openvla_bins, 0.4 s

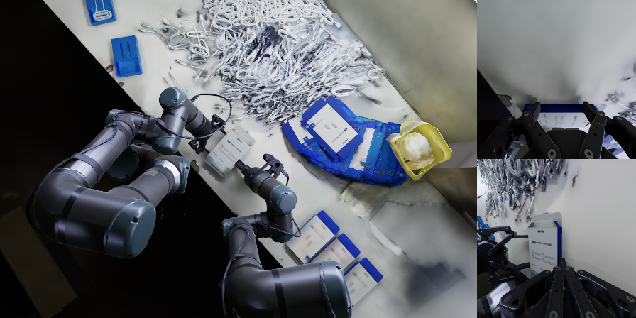R 4 23 1262, -41 -33 85, 63 58 52, 0. L -82 -61 1277, 38 37 85, 66 -75 3, 88. Camera 1283, 0 -5 -100

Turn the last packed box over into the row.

128 128 128 128 128 128 0 127 128 128 129 128 128 255
